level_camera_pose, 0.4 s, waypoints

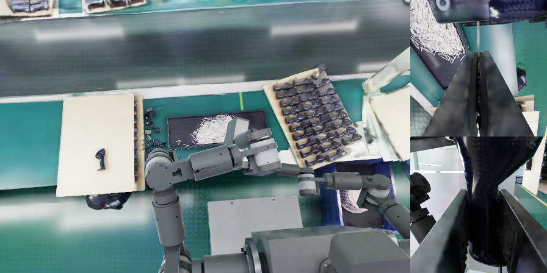R 95 944 161, -98 -19 6, -19 98 0, 17. L 67 920 213, -24 96 10, -20 5 -98, 0. Camera 1139, 0 96 27, 100 0 0
R524736290402481506481598500017 L517730303476596510480505402000

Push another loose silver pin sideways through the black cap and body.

R524736290402481506481598500000 L518730303476596510481505402000
